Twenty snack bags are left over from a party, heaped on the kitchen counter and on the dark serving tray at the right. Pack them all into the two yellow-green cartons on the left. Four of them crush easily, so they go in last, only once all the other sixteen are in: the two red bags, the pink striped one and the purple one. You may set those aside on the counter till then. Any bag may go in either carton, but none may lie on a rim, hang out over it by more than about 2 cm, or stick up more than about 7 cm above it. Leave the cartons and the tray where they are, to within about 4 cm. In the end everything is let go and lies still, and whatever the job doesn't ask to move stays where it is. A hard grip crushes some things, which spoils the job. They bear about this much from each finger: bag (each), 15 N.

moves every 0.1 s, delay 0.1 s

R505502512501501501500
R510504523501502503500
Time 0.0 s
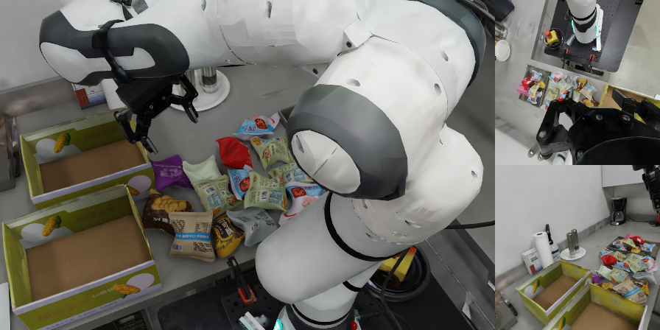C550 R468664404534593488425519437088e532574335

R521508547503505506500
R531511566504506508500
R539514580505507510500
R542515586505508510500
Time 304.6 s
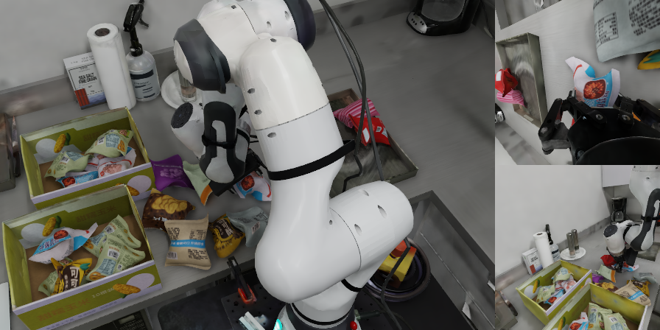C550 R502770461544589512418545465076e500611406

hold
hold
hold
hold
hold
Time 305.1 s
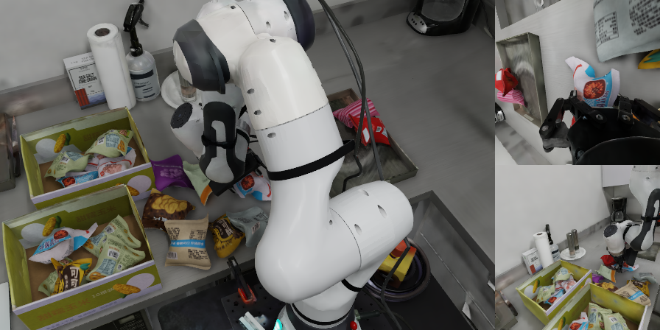C550 R502770461544589512418546465073e500611406

hold
hold
R500500500500500501506
R500500500500500501506
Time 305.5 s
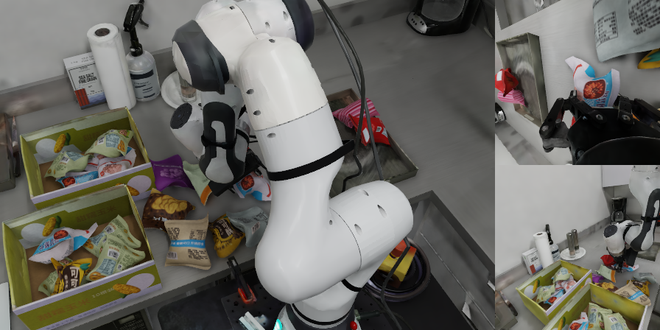C550 R501770461544589512418546466074e500611406

hold
hold
R501499500500500500494
R501500499500500500494
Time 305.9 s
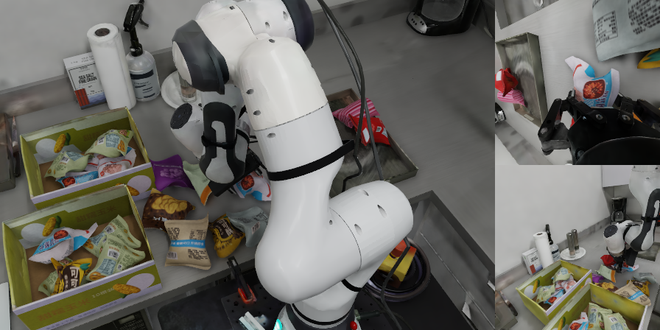C550 R501770461544589512418546466078e500611406

R501500499500500500495
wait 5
R501499498
R501497497
R502494494
R504490492
R506484486
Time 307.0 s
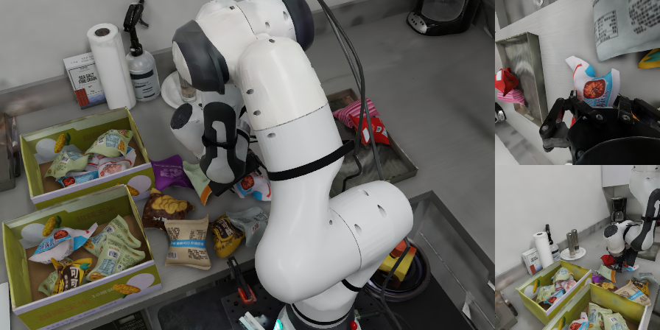C550 R501770461544589513418546466073e500610406

R507478482
R508467480
R507456479
R505445483
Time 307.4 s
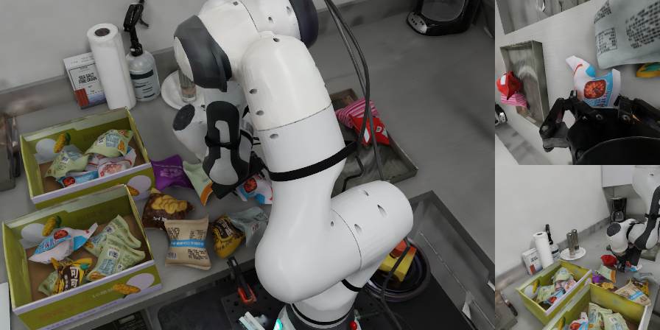C550 R504767457544589512418546466072e501607404

R504438487
R504441491
R504448492
R503463492498498499500
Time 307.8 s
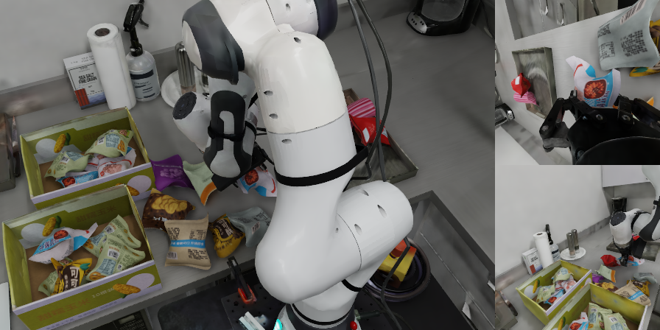C550 R504754455543589514417545468072e506597397

R502476492497498499500
R501485493497499498500
R501489494497499498500
R501490496497499498500
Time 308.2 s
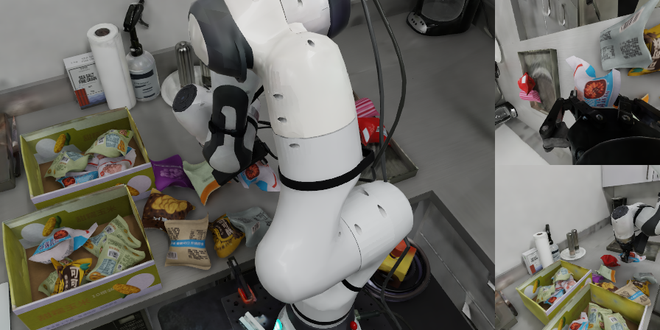C550 R505749454542589514417545467072e508592393

R501490496497499498500
R500491498498499499500
R500493499
R501496499
